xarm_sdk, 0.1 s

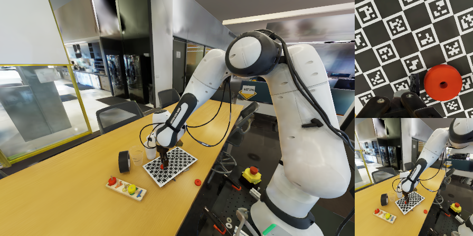R 522 94 34, -7 1 -100, -88 46 7, 54. Camera 108 450 609, 60 -67 -43, -74 -68 3
arm.set_servo_cartesian([521.8, 94.3, 34.1, 176.2, -1.5, -117.5])
arm.set_gripper_position(545)

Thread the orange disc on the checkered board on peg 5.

arm.set_servo_cartesian([526.0, 95.5, 29.9, 176.6, -1.9, -117.8])
arm.set_gripper_position(550)
